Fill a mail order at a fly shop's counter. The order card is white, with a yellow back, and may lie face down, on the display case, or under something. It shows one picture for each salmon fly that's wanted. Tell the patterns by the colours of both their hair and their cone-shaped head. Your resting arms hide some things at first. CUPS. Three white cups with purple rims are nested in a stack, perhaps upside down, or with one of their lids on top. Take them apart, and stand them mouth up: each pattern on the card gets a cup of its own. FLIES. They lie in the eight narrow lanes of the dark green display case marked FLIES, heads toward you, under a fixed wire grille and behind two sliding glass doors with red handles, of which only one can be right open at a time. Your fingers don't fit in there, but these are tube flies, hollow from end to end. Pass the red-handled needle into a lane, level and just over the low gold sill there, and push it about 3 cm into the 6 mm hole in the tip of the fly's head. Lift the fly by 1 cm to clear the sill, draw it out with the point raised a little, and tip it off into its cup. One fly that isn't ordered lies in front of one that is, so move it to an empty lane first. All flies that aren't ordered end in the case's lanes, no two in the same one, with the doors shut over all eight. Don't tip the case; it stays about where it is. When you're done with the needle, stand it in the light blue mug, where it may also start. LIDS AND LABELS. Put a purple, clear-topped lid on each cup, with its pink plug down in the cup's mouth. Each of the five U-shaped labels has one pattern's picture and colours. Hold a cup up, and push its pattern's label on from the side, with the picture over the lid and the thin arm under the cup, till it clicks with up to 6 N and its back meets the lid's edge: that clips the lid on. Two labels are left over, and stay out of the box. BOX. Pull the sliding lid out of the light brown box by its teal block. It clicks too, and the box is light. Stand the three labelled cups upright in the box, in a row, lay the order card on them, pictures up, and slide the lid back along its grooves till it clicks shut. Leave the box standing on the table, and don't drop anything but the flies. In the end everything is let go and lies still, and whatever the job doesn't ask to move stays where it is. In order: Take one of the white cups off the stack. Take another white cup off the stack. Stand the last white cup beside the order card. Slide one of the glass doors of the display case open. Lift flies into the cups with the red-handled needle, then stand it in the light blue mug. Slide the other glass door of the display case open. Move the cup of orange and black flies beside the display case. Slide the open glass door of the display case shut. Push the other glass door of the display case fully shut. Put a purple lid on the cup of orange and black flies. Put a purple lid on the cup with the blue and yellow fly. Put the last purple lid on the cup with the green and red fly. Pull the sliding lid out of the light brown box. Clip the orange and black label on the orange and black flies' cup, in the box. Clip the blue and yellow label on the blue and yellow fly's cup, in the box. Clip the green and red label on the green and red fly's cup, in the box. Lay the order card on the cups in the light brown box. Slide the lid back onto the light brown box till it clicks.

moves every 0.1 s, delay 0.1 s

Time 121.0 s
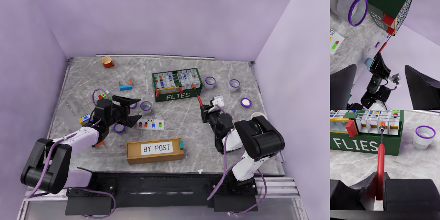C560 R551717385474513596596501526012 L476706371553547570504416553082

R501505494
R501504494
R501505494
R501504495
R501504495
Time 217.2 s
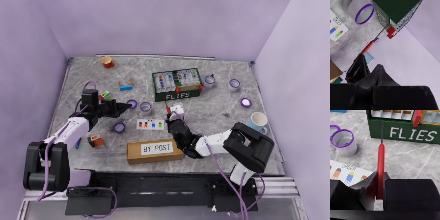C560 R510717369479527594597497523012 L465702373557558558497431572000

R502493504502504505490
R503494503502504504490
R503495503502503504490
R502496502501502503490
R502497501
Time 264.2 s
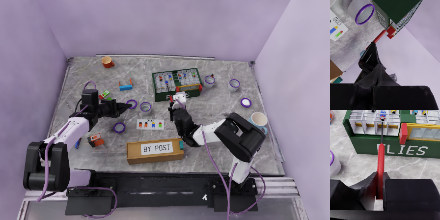C560 R514717385483525595598497518012 L465702373557558558497431572000

R504503494
R504503495
R503503495499500500490
R503503495
R503503494
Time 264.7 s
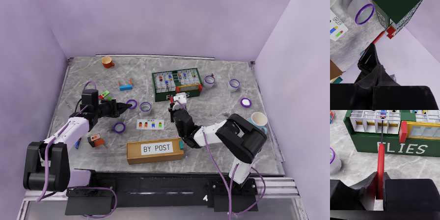C560 R515717384483525595598497518012 L465702373557558558497431572000

R503503493
R503503495
R503503497
R503503498
R503503498
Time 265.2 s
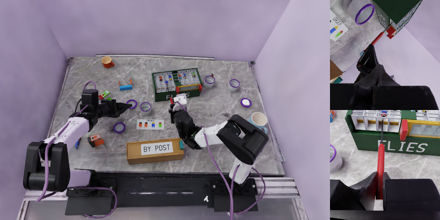C560 R515717382482526595598497519012 L465702373557558558497431572000

R503503498
R503503499
R502503499
R502503499
R502503500
R502503500
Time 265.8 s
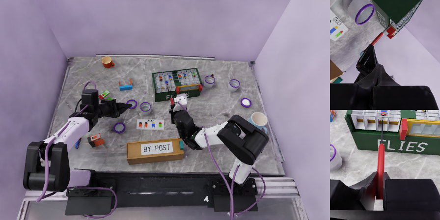C560 R515717382482526595598497519012 L465702373557558558497431572000

R502502500
R502502500
R502502500
R502502500
R502502500
R501502500
R501502500
R501502500
hold
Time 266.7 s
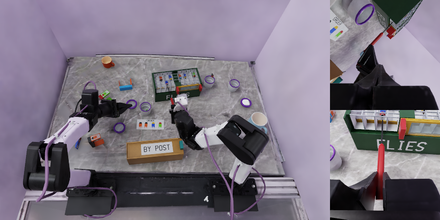C560 R516718382483526595598498518012 L465702373557558558497431572000

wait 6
R500501498500499499490
R501501496
R502500494
R503499491500498500490
R503497489
R503492488501497501490
R501486486502496502490
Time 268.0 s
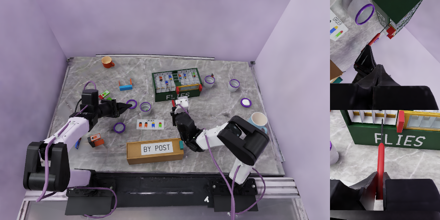C560 R518720379483527595598496519012 L465702373557558558497431572000

R502485483502496502490
R502484481503495503490
R501483481504495504490
R493479482504495506490
R485476485505496507490
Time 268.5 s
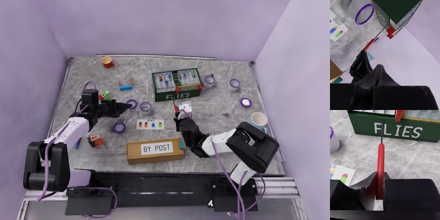C560 R521720372480529594597495522012 L465702373557558558497431572000

R480473488505497508490
R485477493505499508490
R487482500504501507490
R487484506504502506490
R485485507503502506490
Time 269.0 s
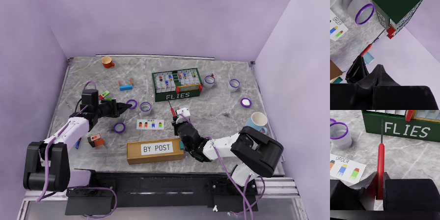C560 R517717367476527593597496526012 L465702373557558558497431572000

R485485508503501506490
R486485510503501506490
R488486512503502506490
R488487514503502505490
R489487515503502505490
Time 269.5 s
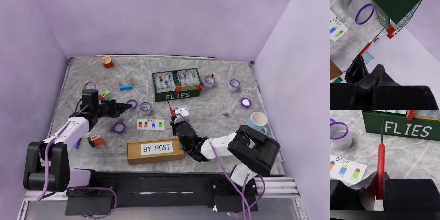C560 R515719368478528593597496524012 L465702373557558558497431572000

R490485513503502505490
R491484511504501506490
R492483510504501506490
R492484509504501506490
R492483509504501506490
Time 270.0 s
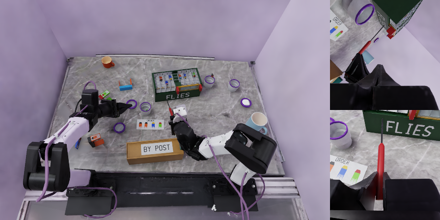C560 R514719368478529593597495524012 L465702373557558558497431572000

R492483509504501506490
R492484509504501506490
R494487507503501505490
R498492505502501503490
R500496502
hold
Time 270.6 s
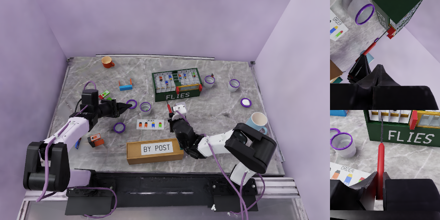C560 R512715370478525594597499523012 L465702373557558558497431572000

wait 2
R500500500
R500500501
hold
R499499501
R499500501
R498500501
R499501501
R499502501
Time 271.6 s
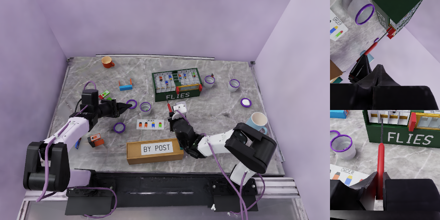C560 R512714371478524594597500523012 L465702373557558558497431572000

R499502502
R499502502
R499502503500500500490
R498501502
R498502502
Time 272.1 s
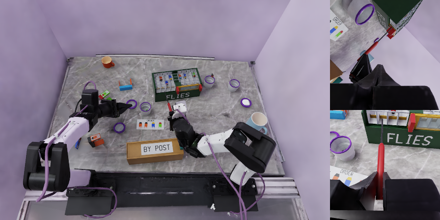C560 R512715372479524595598500522012 L465702373557558558497431572000

R497501503
R497500504
R497500504500500500490
R496500505
R496500505
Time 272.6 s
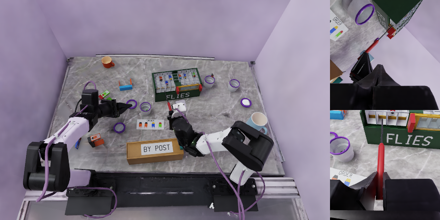C560 R512715373479524595598500521012 L465702373557558558497431572000

R496501506500500500490
R497502505
R496502506500500500490
R496501506
R496501506
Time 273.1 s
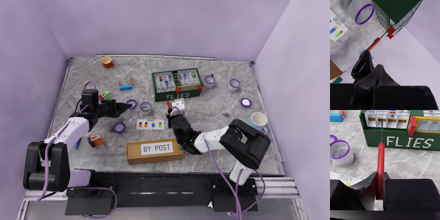C560 R511715376481524595598500520012 L465702373557558558497431572000

R496500506500500500490
R496500506
R495500506500500500490
R496501506
R497502505500500500490
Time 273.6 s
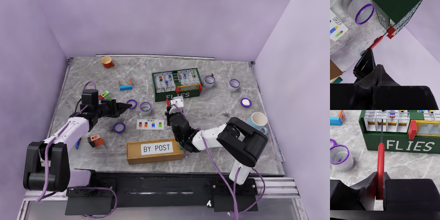C560 R510715378482524595598500519012 L465702373557558558497431572000

R497502506
R497502506
R496501506500500500490
R496501505
R496502504
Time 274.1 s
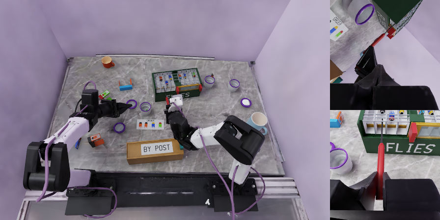C560 R509715381483523596599501517012 L465702373557558558497431572000

R497503505500500499490
R497503505
R496502505
R497502505500500500490
R497502505
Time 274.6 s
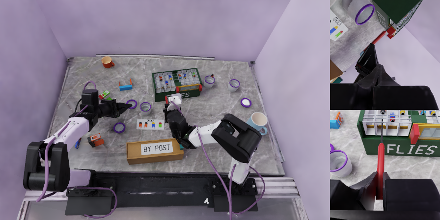C560 R508716383484524596599500516012 L465702373557558558497431572000

R497501505
R497502505
R497502505500500500490
R497502505
R497502505
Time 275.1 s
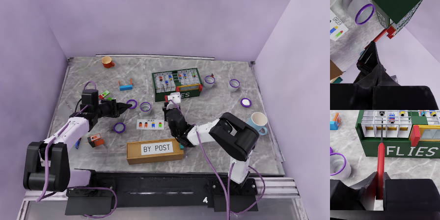C560 R508717385485524596599500515012 L465702373557558558497431572000

R497502505
R497502503
R497501502
R497501500
R497500500
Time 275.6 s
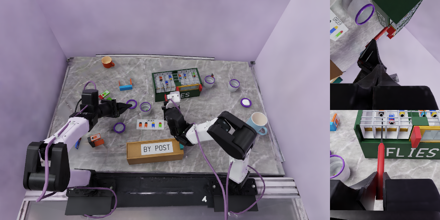C560 R507717386486524596599501515012 L465702373557558558497431572000

R497500500
R497500500
R498500499
R498500499
hold
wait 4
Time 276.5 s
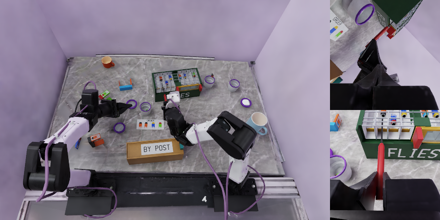C560 R507717386485524596599501516012 L465702373557558558497431572000

hold
R500501501500501499490
hold
R500501502
R499501503
R499501503
R499501504
R500502504
R500502504
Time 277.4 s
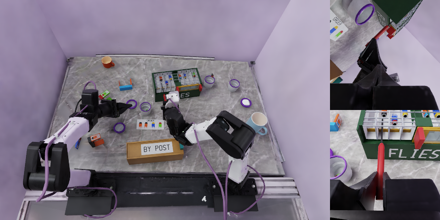C560 R506718387485524596599501516012 L465702373557558558497431572000

R501501504
R501501504
R500500505500502500490
R499501505
R499501505
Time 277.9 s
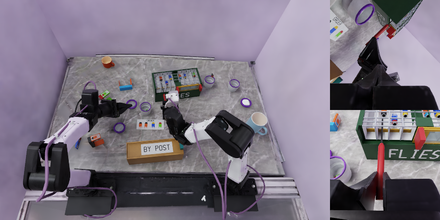C560 R506718388485524596599501515012 L465702373557558558497431572000

R501502504
R502502503
R502501503
R502501502
R502501502
R502501502
R502501502
R502501501
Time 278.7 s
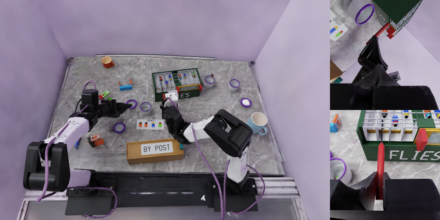C560 R505719389485524596599501515012 L465702373557558558497431572000

R502500501
hold
hold
hold
hold
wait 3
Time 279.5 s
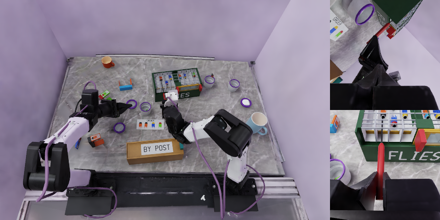C560 R506719389486524596599500514012 L465702373557558558497431572000

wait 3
R500500500
R500500501
hold
R500500502
R499501502
R499501502
R498501501
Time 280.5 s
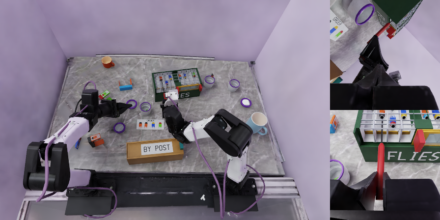C560 R506718390487524596599500514012 L465702373557558558497431572000

R498502501
R498502501
R498502502
R499502502
R499501501
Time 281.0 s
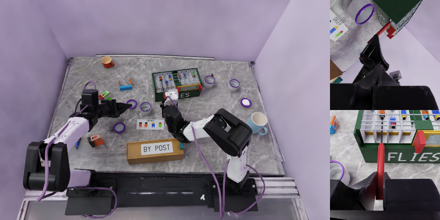C560 R506719390487524596599500513012 L465702373557558558497431572000

R498501501500500500490
R498501501
R498501501
R499501501
hold
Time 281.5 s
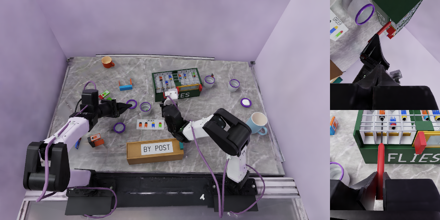C560 R506719391487524596599500513012 L465702373557558558497431572000

R499501502
R499501502
R499501502500500500490
R499501502
R499501502
R499501502
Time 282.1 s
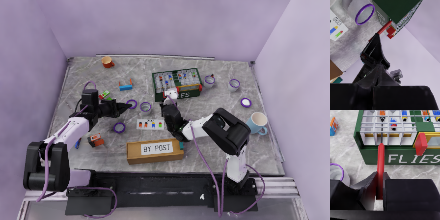C560 R505719392487524596599501513012 L465702373557558558497431572000

hold
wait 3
R500501502500500500490
R499501503
R499500503
R499501503500500501490
